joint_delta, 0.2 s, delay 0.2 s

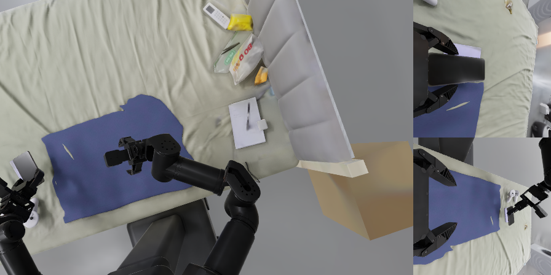R joints -39 -41 59 -106 -13 39 52, 405 -32 203, 0 63 -78, 100 0 0, 94. L joints -1 22 10 -95 29 57 9, 477 421 88, 60 13 -79, 22 -98 1, 82. Camera 331 -357 1195, 5 -1 -100, -32 -95 0

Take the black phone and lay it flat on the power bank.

R500500500500500500500501 L491515500531494482479459
